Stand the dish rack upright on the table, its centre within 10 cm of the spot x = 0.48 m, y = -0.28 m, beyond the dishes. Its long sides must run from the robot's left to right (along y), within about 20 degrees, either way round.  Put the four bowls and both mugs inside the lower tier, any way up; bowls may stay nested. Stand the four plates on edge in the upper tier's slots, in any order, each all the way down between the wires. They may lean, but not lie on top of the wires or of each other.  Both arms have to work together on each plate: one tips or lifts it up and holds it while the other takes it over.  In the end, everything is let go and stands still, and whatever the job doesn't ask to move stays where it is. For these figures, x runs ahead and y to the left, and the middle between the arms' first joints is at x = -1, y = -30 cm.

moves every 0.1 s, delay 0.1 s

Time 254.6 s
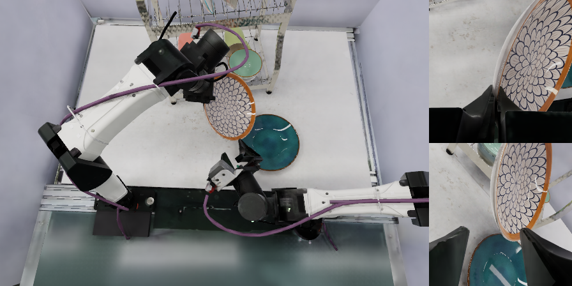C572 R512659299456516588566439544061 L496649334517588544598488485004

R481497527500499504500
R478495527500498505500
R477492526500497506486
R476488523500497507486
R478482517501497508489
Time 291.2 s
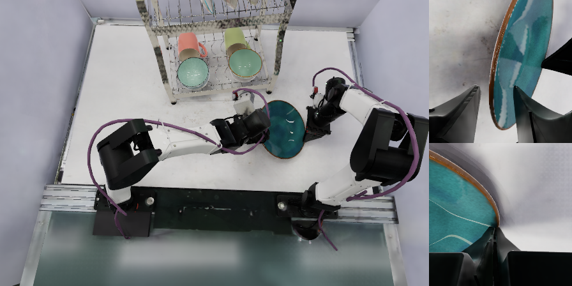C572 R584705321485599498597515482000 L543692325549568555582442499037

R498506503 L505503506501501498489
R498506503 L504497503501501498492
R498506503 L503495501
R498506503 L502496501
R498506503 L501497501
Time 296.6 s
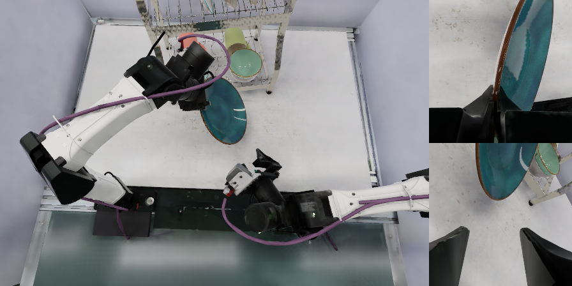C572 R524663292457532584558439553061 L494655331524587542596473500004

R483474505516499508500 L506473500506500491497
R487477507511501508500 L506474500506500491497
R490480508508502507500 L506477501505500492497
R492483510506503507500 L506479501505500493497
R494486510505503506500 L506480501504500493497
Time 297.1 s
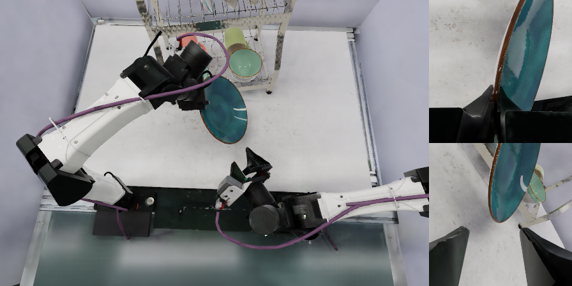C572 R518660292449518584554430547061 L494654331526586543596471500004

R494489511504502506500 L506481501504500493497
R495489508503502506500 L506481501504500493497
R497490506502502506500 L505482501504500493497
R499490504501502506500 L505482501504500493497
R500491504500502506500 L505482501504500493497
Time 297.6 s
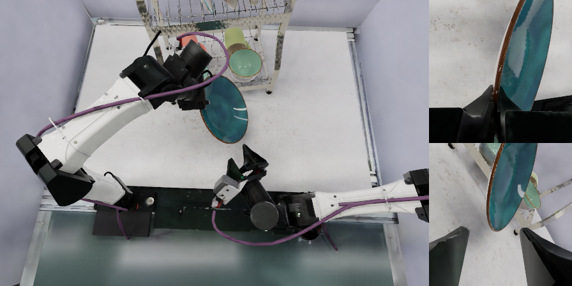C572 R516659294449514585554428544061 L494653331526586543596471500004

R501492504500503505500 L505482501504500494497
R502493504499503505500 L505482501504500494497
R502493504499503505500 L505482501504500494497
R502493505499503505500 L505482501504500494497
R502493505499503505500 L505482501504500494497
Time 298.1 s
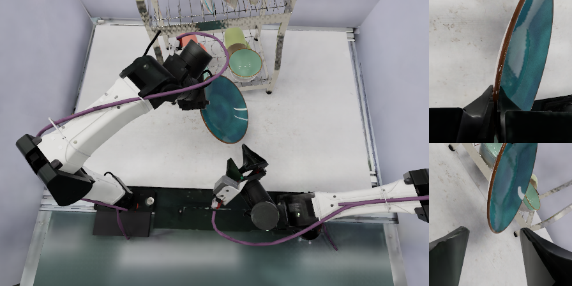C572 R515659294448513584554428544061 L494653331527586543596471500004

R502493505499503505500 L504484501504500494497
R503493505499504505500 L504487500503500495497
R503493504499504505500 L503491501502500496497
R503493504499504505500 L504496502502500497497
R503493504499504505500 L504499502
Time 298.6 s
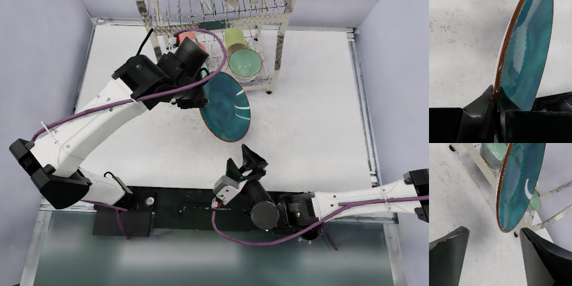C572 R515659294448513584554428545061 L494649331530584545594467498004

R503493504499504505500 L503499503
R503493505499504505500 L503499503
R503493504500504505500 L503499503
R503493504500503505500 L503499503
R502493503500503505500 L503499503
R502494503500503504500 L503499503
R503494503500503504500 L503500502
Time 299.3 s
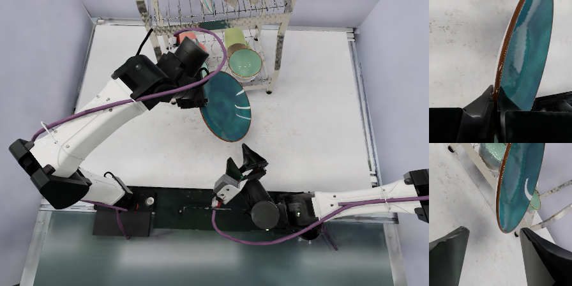C572 R515659294448513585555429544061 L495649331531583546594466498004

R503495503500503503500 L502501501
R502495503500502503500 L500503500
R503495503500502503500 L500504499
R502495503500502503500 L499504499
R502495503500502503500 L499504499
R502495503500502503500 L499505499
R497494511500504504500 L499505499
R491494520500505506500 L499505499
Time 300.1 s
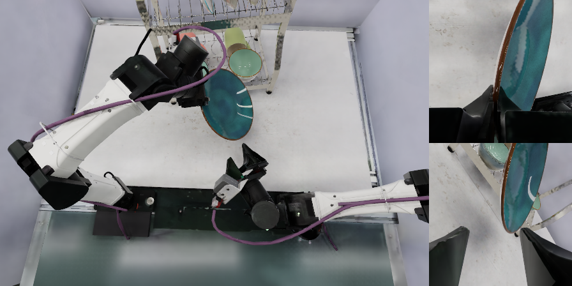C572 R515659294449513585556429544061 L496648331532582547594465497004

R484494526500505506500 L499504499
R478493526500503506500 L499504499
R474489526500500507500 L499504499
R471485528500498509500 L499504499
R475482520501497509500 L499504499
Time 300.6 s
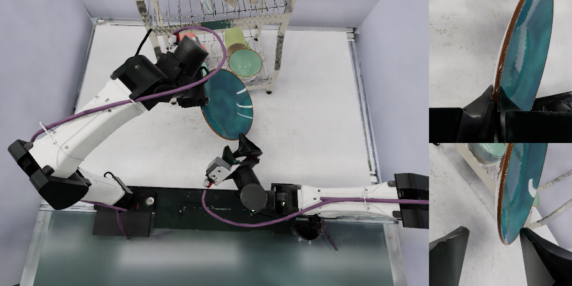C572 R513662305457514589559429539061 L495648331532582547594465498004

R475483518501496508487 L499504499
R476483515501495507487 L500504499
R478483515501496507490 L500503499
R480484516501497506486
R481485513502497506487
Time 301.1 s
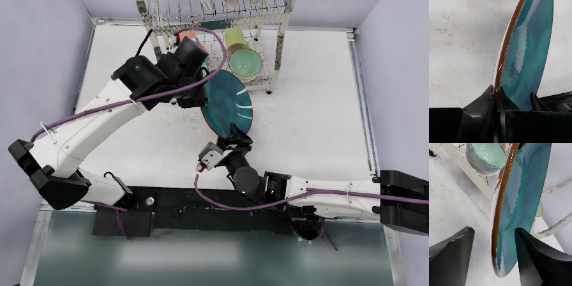C572 R508662313456513589561431540048 L495648331532582547594465498004

R482485512502497505491
R484485510502498506500
R485484509502498506500
R486483508502498506500
R488483506502498506492
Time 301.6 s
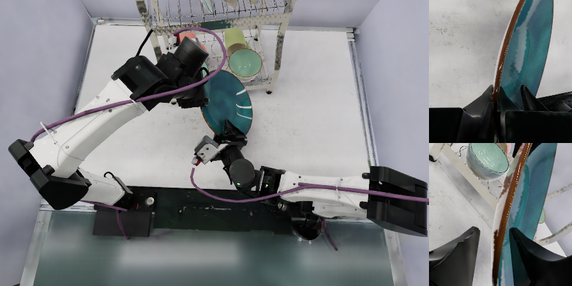C572 R505663317456513589560431540037 L495649331532583547594465498004

R490484504502498505492
R491484502502498505493
R492485502502499505500
R492485502502499505500
R492485502502499505500
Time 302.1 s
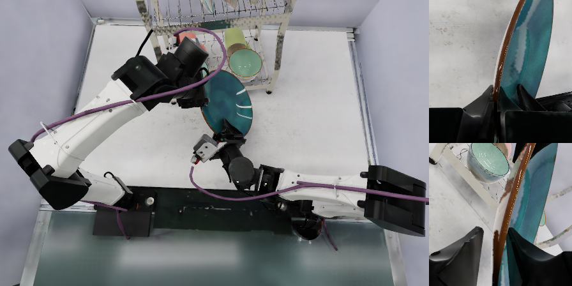C572 R505662318455513588560432541029 L495649331532583547594465498004

R492485502502499505490
R492485502501499505490
R492486502501499505492
R493486502501499505500
R493486502501499504500
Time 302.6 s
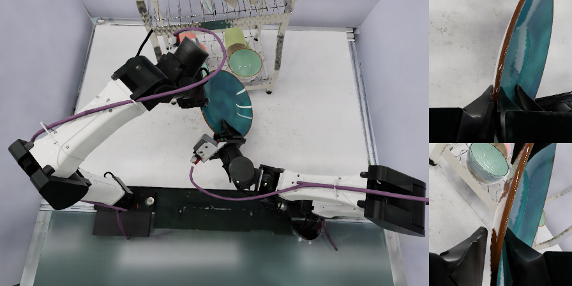C572 R505662318455512588561432541019 L495649331532583547594465498004

R493486502501499504500
R493486502501499504482
R493486502501499504482
R493488501501499504489
R492488501501499505490
R493488501501499505490
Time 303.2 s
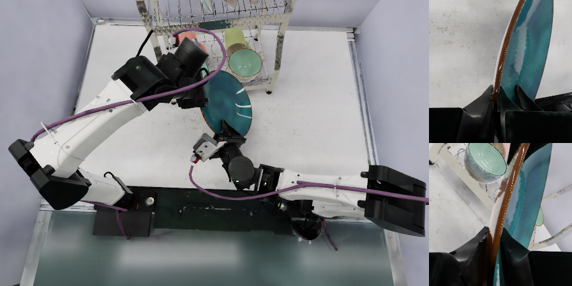C572 R505662318456512589560431540011 L495649331531583546594465499004

R493488501501499505490
R495490500501498506490
R496493500501498506490
R497493500501498505490
R497493501501498505490
R496493500501498506490
R496493500501498506490
R496493500500498506490
R496493500500498506490
R496493500500498506490
R496493500501498506490
R496493500500498506490
R496493500500498506490
R496493499500498506490
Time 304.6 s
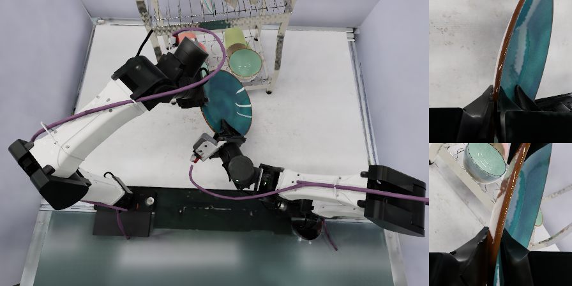C572 R505661319456512589560431539011 L495649331531583547594465499004

R496493499500498506490
R496493499500499506490
R496493499500499506490
R496493499500498506490
R496493499500499506490
R496493499500499506490
R496493499500499506490
R496493499500498506490
R496493499500498506490
R496494499500499506490
R496494499500498505490
R496494499500498505490
R496494499500498505490
R496494499500498505490
R496494499500498505490
R496494499500498505490 L500500500499500500531
R496495499500498505490 L500501500499500500531
R497495499501499503491 L499502499499499501526
R501495500 L493511497497496504500
R503495500503501499491 L492513497496495504500
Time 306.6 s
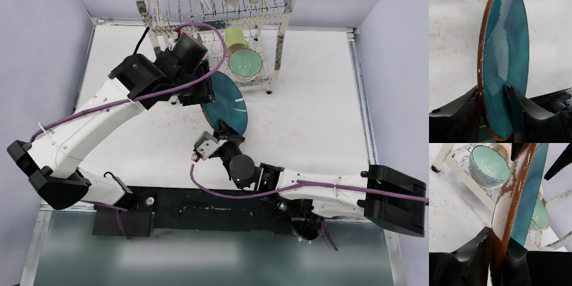C572 R503661318453512588563435542010 L497646332536580548592462494034

R503496500503501499491 L491513498496495504500
R503495500503501499491 L491513498496495504500
R503496500503501498491 L485501490496495504500
R503496500503501498491 L479490482496495504500
R503496500503501498491 L474479474496495504500
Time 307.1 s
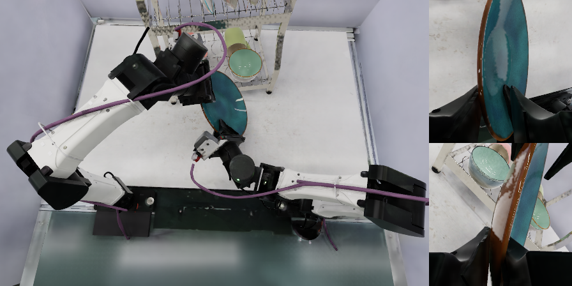C572 R503661318453511588564436542010 L497645332537580548592462493034

R503497500503501497491 L474483475495494504500
R504498500503502497491 L463497473494494505514
R505498501503502496491 L454517472491494508514
R506498501503503496491 L444531469488493510511
R507498501503504496491 L451535476488493512500
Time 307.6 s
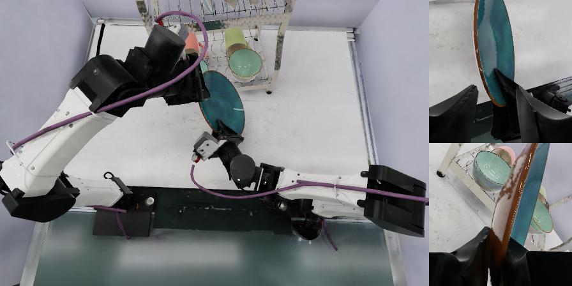C572 R502661318450511586564437545010 L491632326543573552589455489047

R512483502504503500491 L449538478488493512512
R516468502505502503491 L449541478488494512512
R520454502506501507491 L442546476487494512509
R520454502506502507491 L451540479488495511500
R520452503507502508491 L466533482488496510500
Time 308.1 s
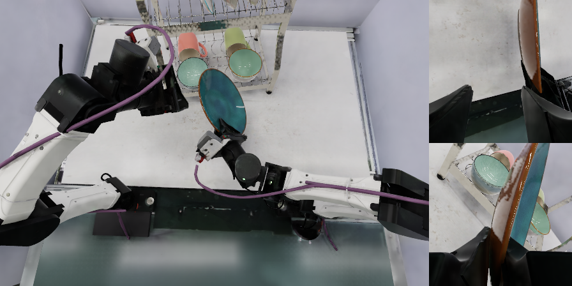C572 R504655318448509585565439546010 L476634322541574554590457491060

R518454502506501507491 L480533486487496510500
R519450503506500507491 L485537489485496511500
R515454502506501506491 L485537490485494511500
R515446502507501509491 L485537490484494511500
R514442501507500510491 L485537490484494510500
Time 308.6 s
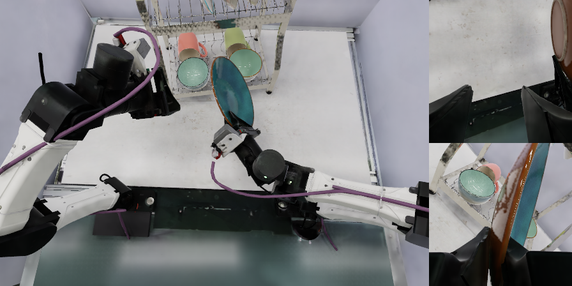C572 R510644318447502584569443545010 L473633320542572555589456489060

R516437501507499511491 L485537490484494510500
R515444502506500510491 L485536490485494510500
R516440502507500511491 L484536491485493511500
R515441502507499511491 L484536491485493511500
R517439502507499511491 L483536491485493511500
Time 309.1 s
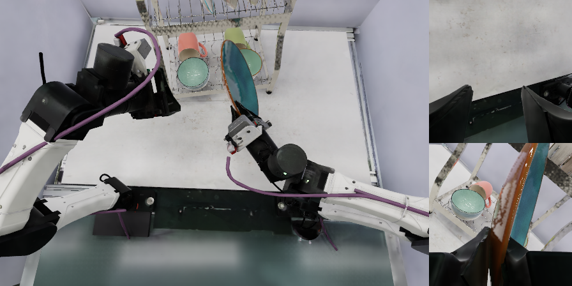C572 R513631318444494583573449545010 L473633320543573554589456488060

R515445501506500510491 L483536491485493511500
R517440501507499512491 L484536491485493511500
R517438503507498513491 L484536491485493511500
R520435506508498513491 L484536491485493511500
R517442503508499511491 L484536491485493511500
